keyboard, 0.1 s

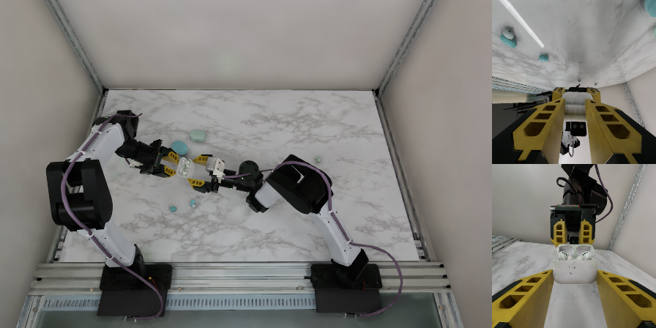R -156 839 462, -98 -9 19, 21 -20 96, 58. L -208 828 467, 70 71 -1, 20 -18 96, 27. Camera 956, 1 86 50, 100 -1 0

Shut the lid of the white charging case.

R> x11 L> d1 r1 x1
